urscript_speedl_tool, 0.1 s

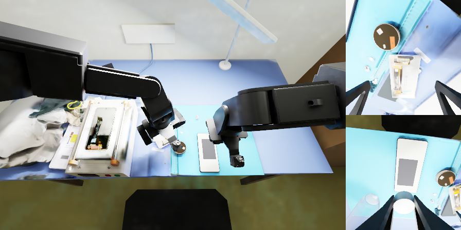R 148 470 183, -1 100 1, -99 -1 -10, 29. L -32 505 222, 5 100 2, -85 5 -52, 99. Base. Camera 587, 0 86 50, 100 0 0

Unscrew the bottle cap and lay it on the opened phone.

speedl(in_tool([0.019, 0.054, 0.122, -0.08, -0.01, 0.00]), a=5) # right
rq_move(255) # right
speedl(in_tool([-0.003, 0.025, 0.028, -0.06, -0.05, 0.04]), a=5) # left
rq_move(1) # left
set_base([0.000, 0.000, 0.00])
